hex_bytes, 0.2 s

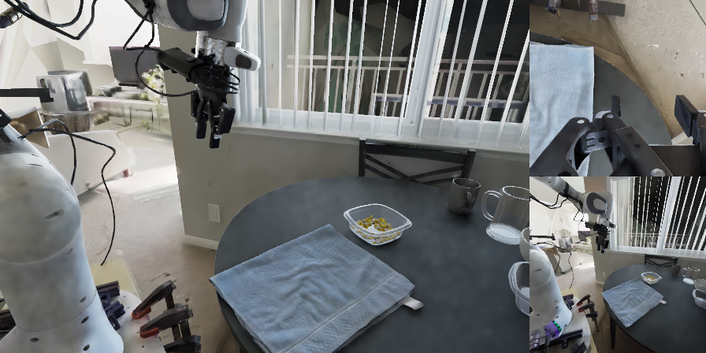R -131 226 699, -19 98 2, -64 -14 75, 52. Camera 594, 0 41 91, 100 0 0

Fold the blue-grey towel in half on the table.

70C78B90D8257D1828658
